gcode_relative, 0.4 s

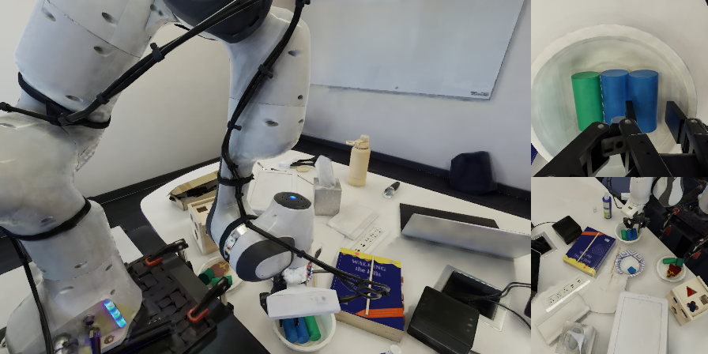R 309 -212 60, 0 0 -100, -77 63 0, 34. Camera -11 -472 650, 63 64 -44, 71 -71 -2

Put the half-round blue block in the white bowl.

G91 G1 X21.4 Y21.3 Z38.8 A-0.6 B-1.4 C5.4 S43.8
